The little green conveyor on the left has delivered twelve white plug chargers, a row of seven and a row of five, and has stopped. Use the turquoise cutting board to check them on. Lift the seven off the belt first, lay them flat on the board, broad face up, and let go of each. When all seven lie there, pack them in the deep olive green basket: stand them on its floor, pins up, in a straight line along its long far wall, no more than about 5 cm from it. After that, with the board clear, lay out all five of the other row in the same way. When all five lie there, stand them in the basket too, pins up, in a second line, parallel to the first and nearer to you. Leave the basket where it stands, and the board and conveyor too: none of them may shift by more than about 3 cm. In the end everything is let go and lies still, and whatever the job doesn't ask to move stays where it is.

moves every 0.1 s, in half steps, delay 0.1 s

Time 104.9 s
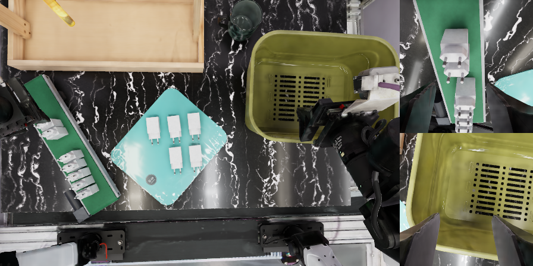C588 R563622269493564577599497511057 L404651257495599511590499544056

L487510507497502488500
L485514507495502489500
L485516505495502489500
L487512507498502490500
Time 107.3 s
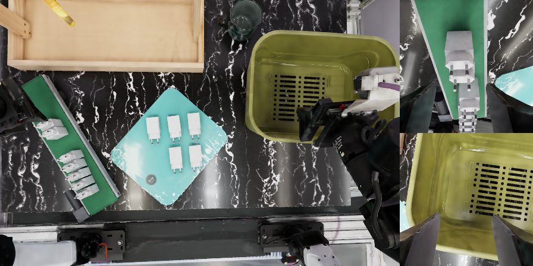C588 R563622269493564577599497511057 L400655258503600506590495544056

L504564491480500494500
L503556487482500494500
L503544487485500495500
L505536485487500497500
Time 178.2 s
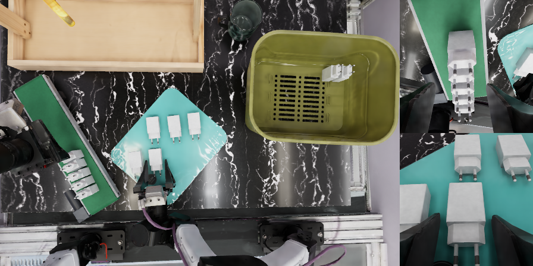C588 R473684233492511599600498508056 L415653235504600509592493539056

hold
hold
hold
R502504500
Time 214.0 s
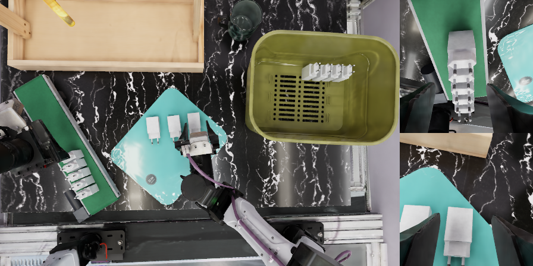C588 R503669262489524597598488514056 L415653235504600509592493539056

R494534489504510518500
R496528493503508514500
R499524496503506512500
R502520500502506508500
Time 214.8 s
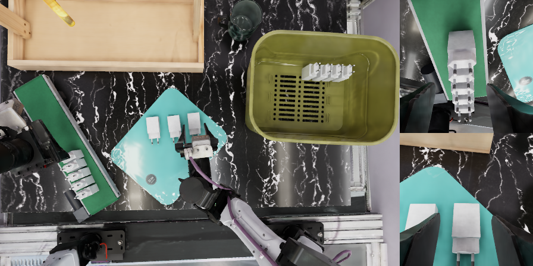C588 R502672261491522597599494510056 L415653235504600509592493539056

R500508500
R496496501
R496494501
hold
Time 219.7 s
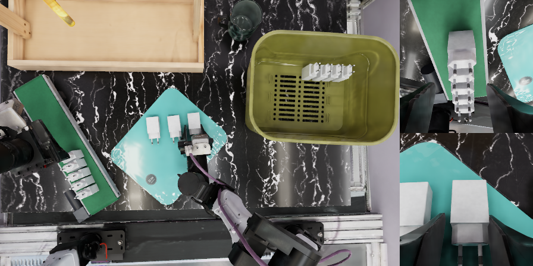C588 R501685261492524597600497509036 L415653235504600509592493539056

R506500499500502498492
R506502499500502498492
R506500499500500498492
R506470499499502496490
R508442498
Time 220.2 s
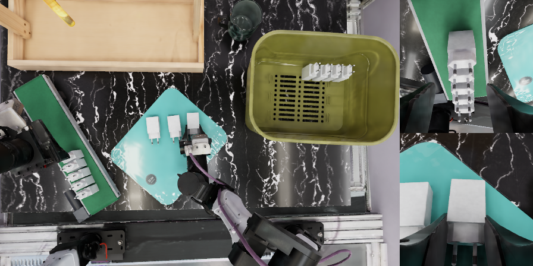C588 R501685261492524597600497509036 L415653235504600509592493539056

R516410507495506503490
R523384520495514515490
R527360537495522534490
R534348554493532544490
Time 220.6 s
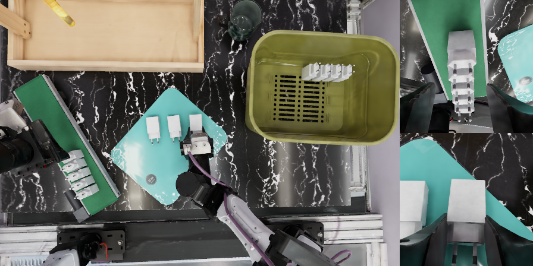C588 R505676260495533594599493508036 L415653235504600509592493539056

R538348561491536551490
R542350558489538554490
R549356553485538554490
R554360548485538552490
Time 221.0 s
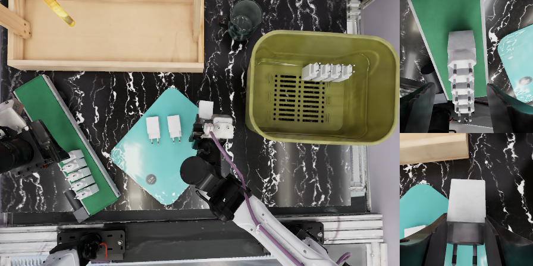C588 R512658269504541591599512491036 L415653235504600509592493539056

R559362544483538553490
R564364539485540551490
R567370536485540551490
R569376532485540551490
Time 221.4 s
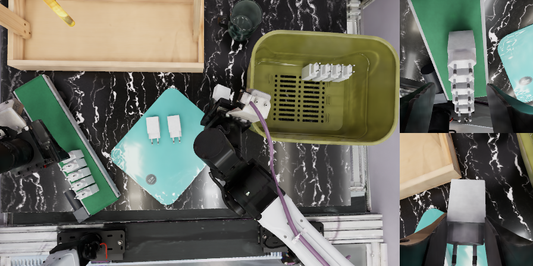C588 R521643276511553584591528470036 L415653235504600509592493539056

R572388529484538549490
R574398527484538547490
R574422527481538545490
R570446530479538544490
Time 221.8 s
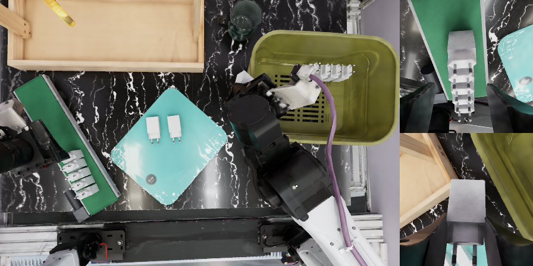C588 R533629280514566574577540450036 L415653235504600509592493539056

R565480533476538540490
R563500533474538539490
R555514535475536536490
R551516538477536536490
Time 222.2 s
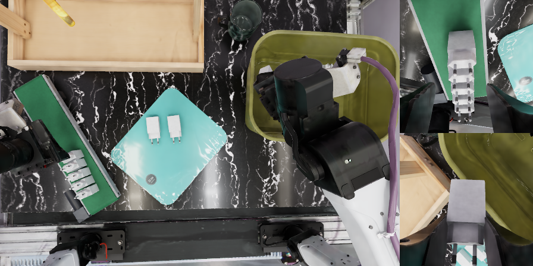C588 R545632282515581557559539429036 L415653235504600509592493539056

R544528541479536535490
R537536545480536537490
R529548549479536535490
R523554550481536535490
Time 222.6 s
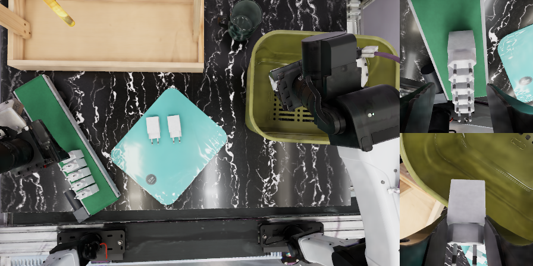C588 R552641285511592538540531414036 L415653235504600509592493539056

R514532544492526526490
R509534543493526526490
R509536549495526526490
R507526552500524520490
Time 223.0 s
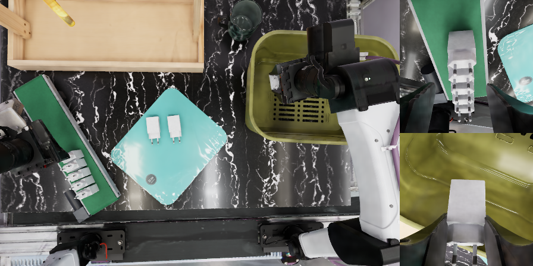C588 R554652286503597523525522406036 L415653235504600509592493539056

R512544555495526522490
R512550553493528522490
R509536551498526521490
R511542551496526519490
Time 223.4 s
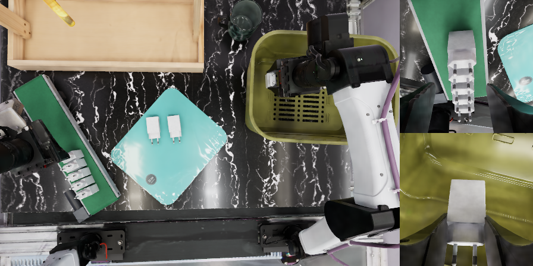C588 R555663289496599512512512401036 L415653235504600509592493539056

R509538551500524516490
R506536554501522514490
R506534554504516509490
R505524552508512507490
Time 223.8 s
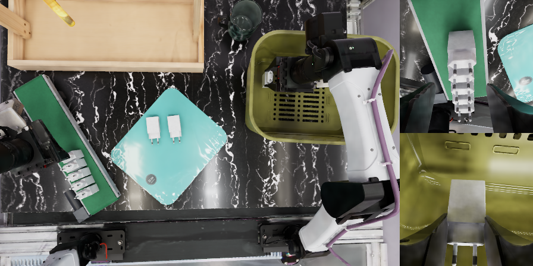C588 R556671291490599504503504400036 L415653235504600509592493539056

R507512552511508504490
R509506549513506501490
R510502547514506499490
R512504544514506499490
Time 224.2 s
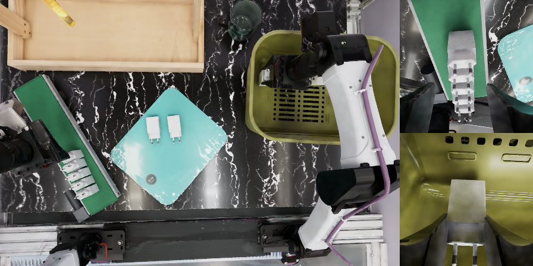C588 R555675294488599503501503400036 L415653235504600509592493539056

R511498541514504499490
R511500543514504499490
R512500546514504499490
R512502544514504499490
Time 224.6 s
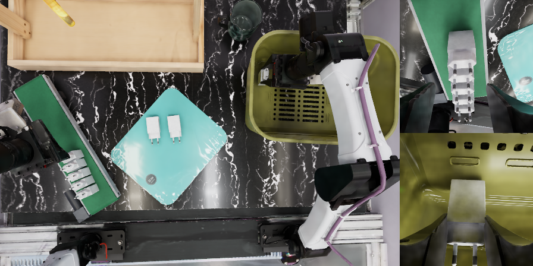C588 R555677295488599502501502400036 L415653235504600509592493539056

R513498540514504499490
R512494534514504499490
R512492534514504499490
R512492534514504499490
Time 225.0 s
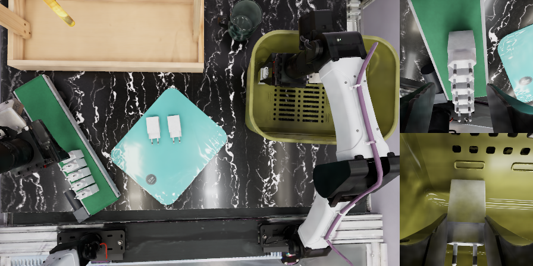C588 R556678295488599502501502400036 L415653235504600509592493539056

R512492534514504499490
R512492534514504497490
R509492533514504497490
R506492529512504497490
R504494520508502498490
R505498511
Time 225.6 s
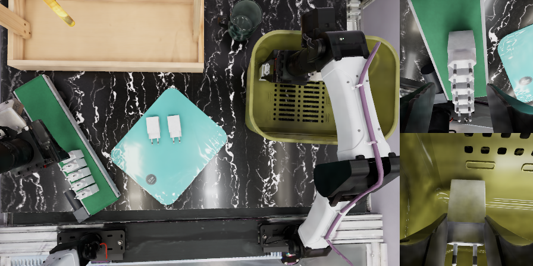C588 R556677299488599507499507400036 L415653235504600509592493539056

R503500505
R504502499
R502502498
hold
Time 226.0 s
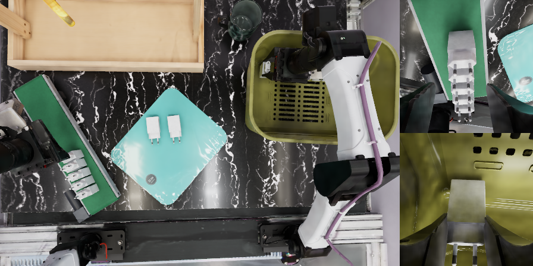C588 R557677300489599508499508400036 L415653235504600509592493539056

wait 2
R500504498
R499506496
R500506498500500500517
R500506498500500500517
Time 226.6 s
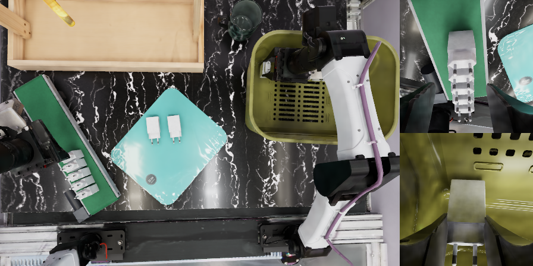C588 R557677300489599508499508400037 L415653235504600509592493539056

R499506496500500500514
R499508494
R500508492
R499502494
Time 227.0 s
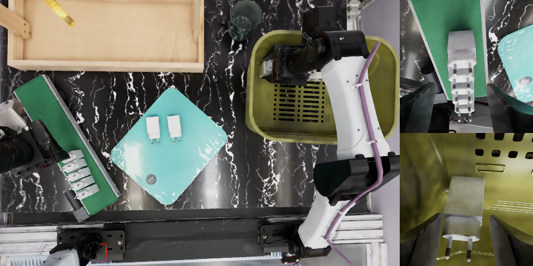C588 R557678300489599508499508400052 L415653235504600509592493539056

R500496498
R498474498504500501500
R498456498509500502500
R498414498517500502500
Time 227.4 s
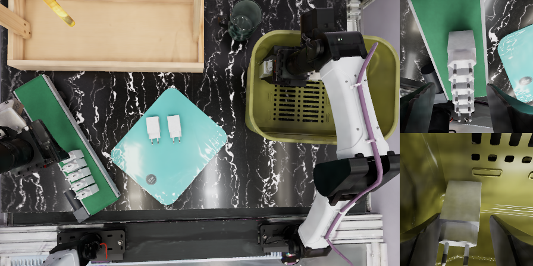C588 R557679299489599507499507400052 L415653235504600509592493539056

R496372501526500505500
R492338502538492498500
R489326494545484490500
R480342484545476480505
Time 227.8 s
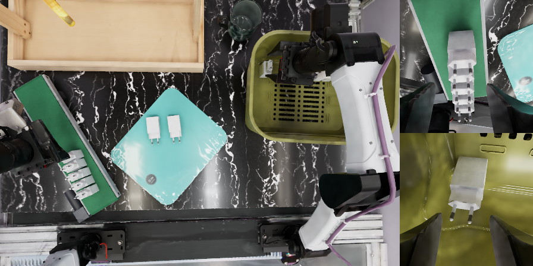C588 R557662300489597520499520402052 L415653235504600509592493539056

R477364480545472472505
R458388478544468468500
R452402478543466464500
R449410483545466463500
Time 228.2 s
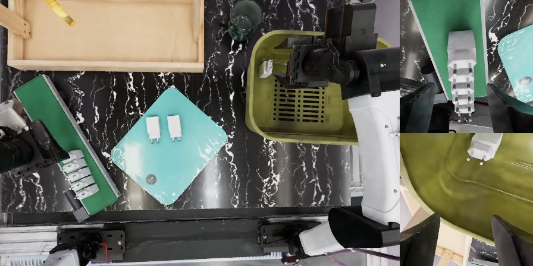C588 R553645296497593537515537408056 L415653235504600509592493539056

R448414487547468463500
R444426490547468463500
R439434491549468463500
R433450494549470461500
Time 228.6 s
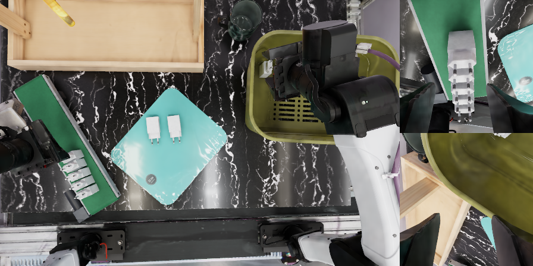C588 R544637291504585552536547419056 L415653235504600509592493539056

R430460497549470461500
R426476498551470460500
R426486500551472462500
R428496499551474464500
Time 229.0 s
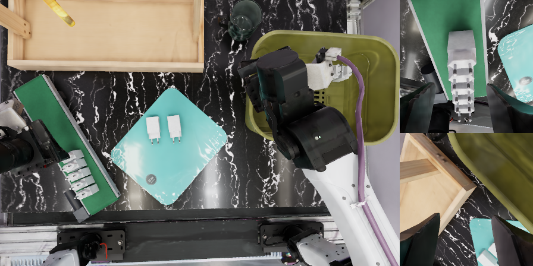C588 R532640287509575565557550435056 L415653235504600509592493539056

R427494504550474466500
R443482511546480476500
R444482508544482476500
R444486504544482478500
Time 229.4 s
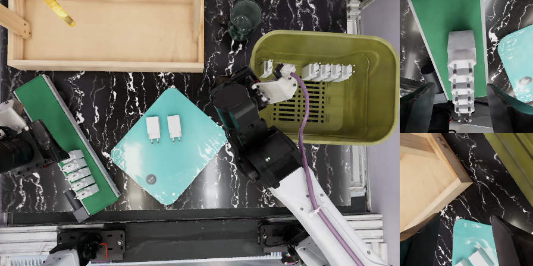C588 R522647284509564576573548451056 L415653235504600509592493539056

R447488499542484478500
R439496491540482479500
R439496491542482478500
R443500492538484479500
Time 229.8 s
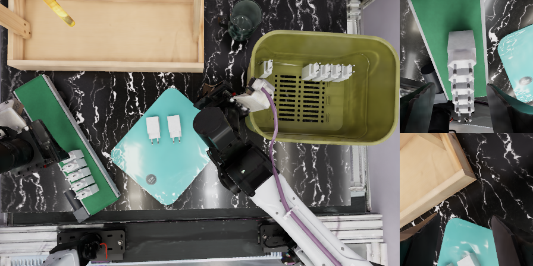C588 R514652281508553585583544465056 L415653235504600509592493539056

R439512485538484477500
R437520483538484475500
R443530482533486474500
R443536474533486472500
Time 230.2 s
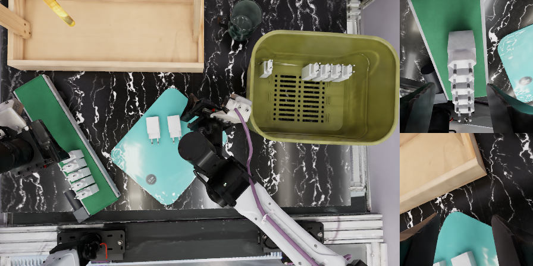C588 R506658276504541591591537479056 L415653235504600509592493539056

R445530471533484472500
R451520474532486477500
R448522467531484475500
R450520466531484475500
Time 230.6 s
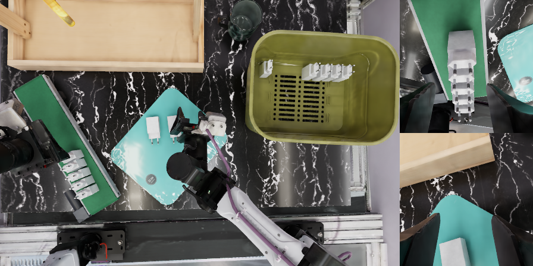C588 R499666270500530595596526492056 L415653235504600509592493539056

R456516467527486476500
R460514468525486476500
R467504472524488478500
R472502477522490481500
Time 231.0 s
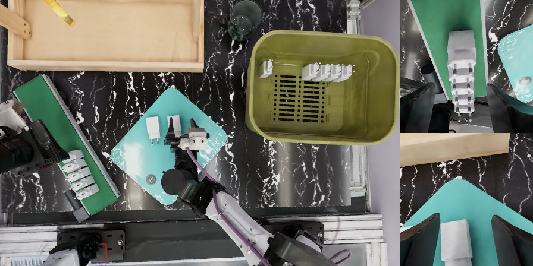C588 R493670265494521598599513503056 L415653235504600509592493539056

R476504477518490482500
R482502482513492487500
R484500485512494487500
R484500485510494490500
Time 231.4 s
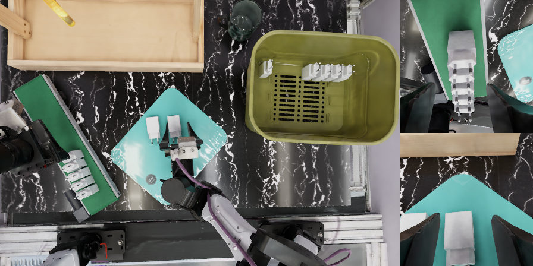C588 R490671262491516598600505508056 L415653235504600509592493539056

R482506483510494488500
R482510482509492486500
R484512481509492486500
R486508483508494488500
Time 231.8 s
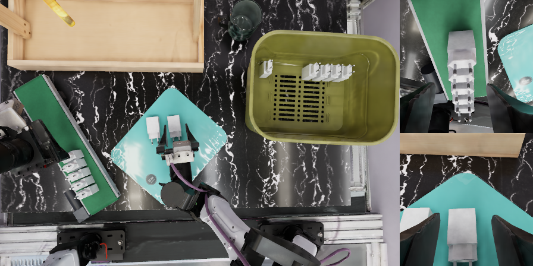C588 R488672260489514598599499511056 L415653235504600509592493539056

R489504488507496492500
R490502492505498497500
R492500493
R492504493
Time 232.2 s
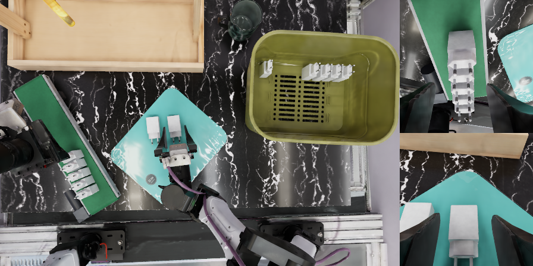C588 R488672259488512599599497512056 L415653235504600509592493539056

R492504493
R492504493
R492504493
R495500497
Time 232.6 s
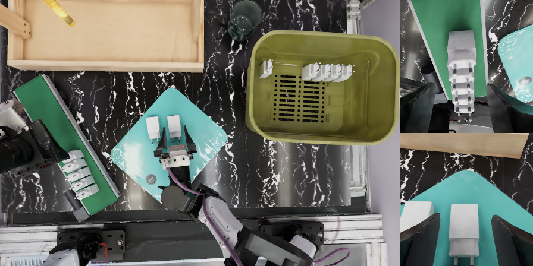C588 R487673258488512599599496513056 L415653235504600509592493539056

R496496499
R498496502
hold
hold
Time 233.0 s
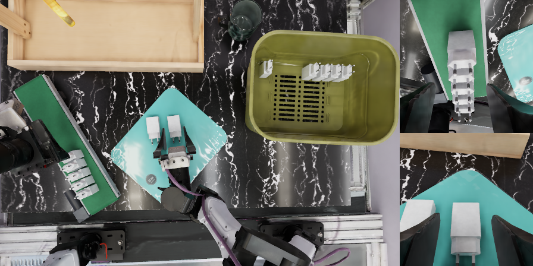C588 R487673258488511599599496513056 L415653235504600509592493539056

hold
R498516502
R497532505
R497542505
R497538505500502500500
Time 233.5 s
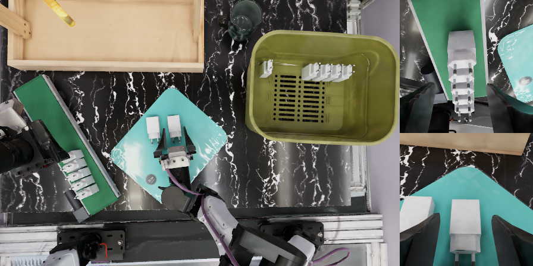C588 R488678258488512599599494513056 L415653235504600509592493539056

R493520508
R492506508504502507500
R493504508504502507500
R495508505501502506500
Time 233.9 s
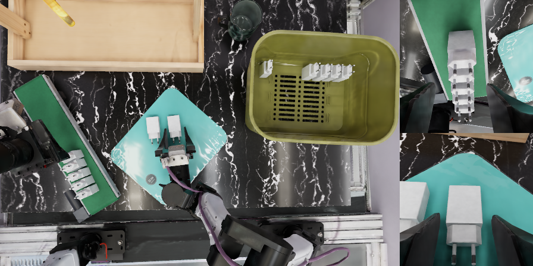C588 R487682258489512599599494512056 L415653235504600509592493539056

R495510505
R495508505
R495506505
R497504503
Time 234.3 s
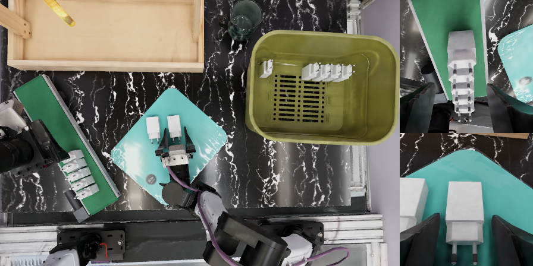C588 R487684259489511599599495512056 L415653235504600509592493539056

R497504503
R498504502
R498504502
R498504502
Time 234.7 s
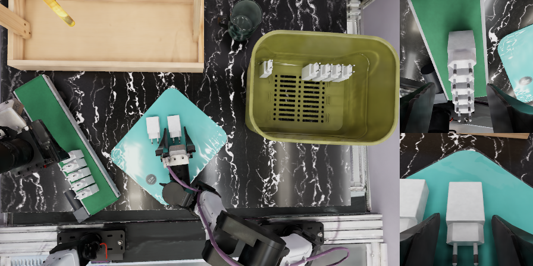C588 R487684259489511599599496511056 L415653235504600509592493539056

R498502502
R498502502
R498504502
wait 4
R500502498500500498472
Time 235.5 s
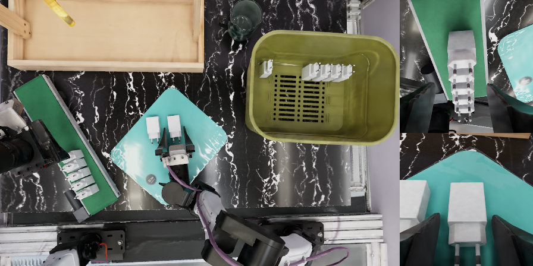C588 R487684259489511599599497511056 L415653235504600509592493539056

R500502498500498498472
R500502500500500498479
R502502500500500498492
R502502500500500498492
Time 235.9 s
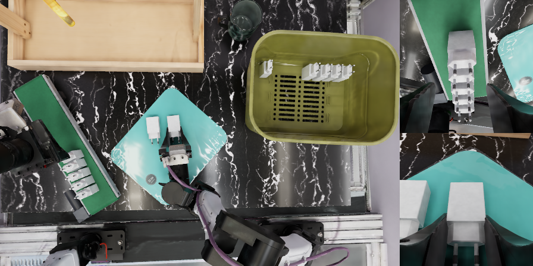C588 R487684259489511599599497511036 L415653235504600509592493539056

R500502498500498498492
R502472500
R502442498499500496490
R510412510494502499490
R517384523491506506490
R531366540486512520490
R547370553481518527490
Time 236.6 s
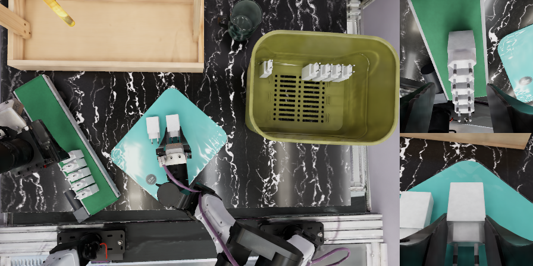C588 R487673260490515598599496511036 L415653235504600509592493539056

R561380564476522530490
R566384565470522533490
R575388559467524536490
R581390554465526538490
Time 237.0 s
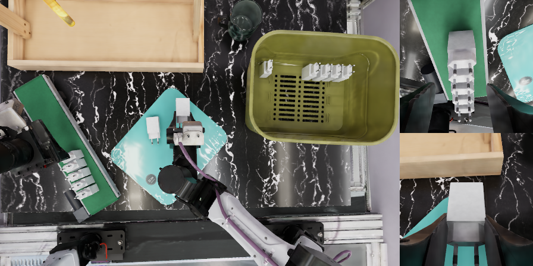C588 R497656272500526597599510498036 L415653235504600509592493539056

R592394545464526539490
R596398538462526539490
R603404531462528539490
R606406524462528539490
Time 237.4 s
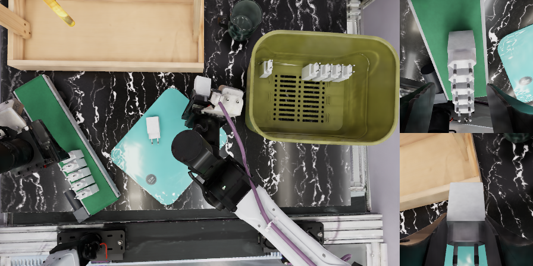C588 R511641282508543590595525480036 L415653235504600509592493539056

R608416515464530539490
R608422509464530539490
R603434502467530538490
R596444497469528537490
